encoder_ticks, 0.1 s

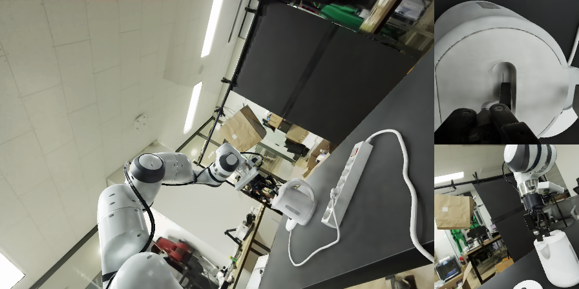R joints 13 37 6 -91 16 126 -15, 637 269 174, -12 25 -96, -38 88 27, 54. Camera -46 -571 345, 68 71 17, 46 -23 -86
2198,2467,2116,1015,2227,3477,1875,54

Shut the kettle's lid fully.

2205,2468,2113,1005,2222,3494,1883,54
